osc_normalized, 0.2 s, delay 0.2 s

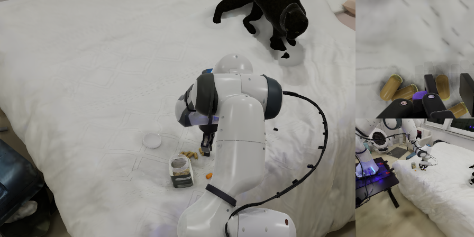R 600 -253 35, -2 2 -100, -77 64 2, 27. Camera -607 420 1454, 67 -31 -68, -42 -91 0

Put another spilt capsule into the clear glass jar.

[-0.004, 0.000, -0.022, 0.000, 0.000, 0.000, 0.39]
